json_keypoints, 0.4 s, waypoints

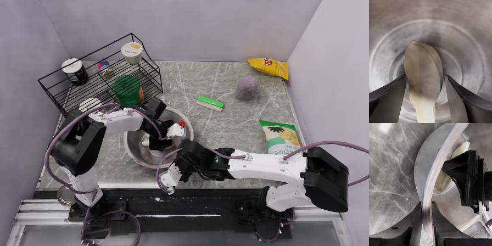R 169 12 101, 24 61 -76, 59 53 61, 15. L 270 75 26, -4 -50 -87, -100 5 2, 59. Camera -123 8 861, 51 -2 -86, -1 -100 2
{"right": {"points": [140.2, -61.2, 192.3, 158.4, 2.4, 90.6, 178.7, 20.8, 111.6]}, "left": {"points": [274.9, 134.9, 129.6, 231.2, 77.2, 26.1, 309.7, 73.5, 24.9]}}

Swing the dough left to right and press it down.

{"right": {"points": [140.4, -61.3, 192.2, 160.8, 4.4, 93.0, 176.5, 18.7, 109.3]}, "left": {"points": [270.1, 132.4, 163.8, 225.9, 80.4, 57.6, 304.3, 79.6, 54.4]}}
